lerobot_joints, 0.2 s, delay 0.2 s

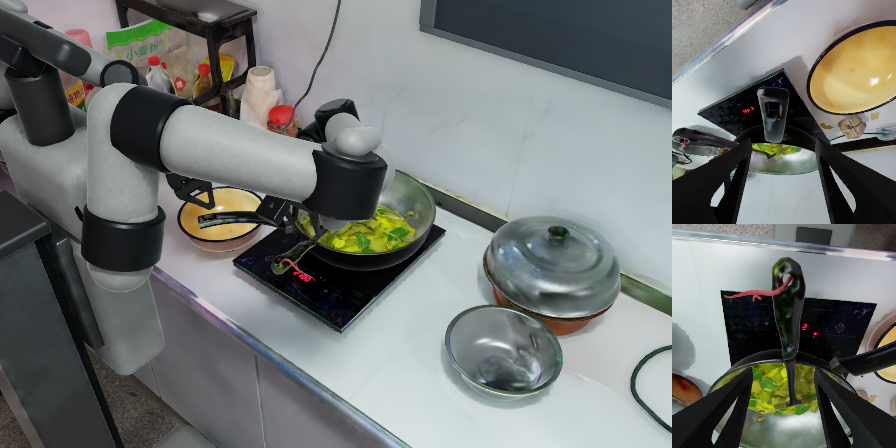R joints -71 62 -74 -118 -31 -45 -67, 325 -130 226, 0 -1 -100, -9 100 -1, 57. L joints -74 74 -90 -147 -76 -33 -42, 255 62 237, 33 -23 -91, 49 87 -5, 59. Camera -310 -725 949, 59 49 -64, 64 -77 1
{"right_j1.pos": -70.5, "right_j2.pos": 62.5, "right_j3.pos": -73.8, "right_j4.pos": -117.9, "right_j5.pos": -31.2, "right_j6.pos": -45.2, "right_j7.pos": -67.2, "right_grip.pos": 63, "left_j1.pos": -73.7, "left_j2.pos": 74.1, "left_j3.pos": -89.5, "left_j4.pos": -147.2, "left_j5.pos": -76.4, "left_j6.pos": -33.0, "left_j7.pos": -42.3, "left_grip.pos": 66}

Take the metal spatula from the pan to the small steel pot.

{"right_j1.pos": -70.1, "right_j2.pos": 61.2, "right_j3.pos": -73.3, "right_j4.pos": -117.2, "right_j5.pos": -32.5, "right_j6.pos": -47.8, "right_j7.pos": -66.8, "right_grip.pos": 61, "left_j1.pos": -78.5, "left_j2.pos": 69.9, "left_j3.pos": -91.9, "left_j4.pos": -146.0, "left_j5.pos": -75.6, "left_j6.pos": -32.5, "left_j7.pos": -43.5, "left_grip.pos": 67}
